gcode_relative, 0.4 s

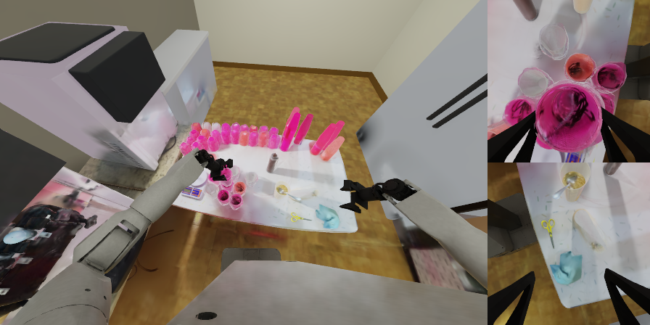R 389 -423 306, 15 39 -91, 93 -37 0, 89. L 544 178 247, 2 -45 -89, -100 -5 0, 72. Base. Head 0 58. Camera 158 61 1001, 53 1 -85, 1 -100 0

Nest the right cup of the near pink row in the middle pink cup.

T2 G91 G1 X5.0 Y8.9 Z-12.4 A0.0 B-0.3 C0.5 S68.1
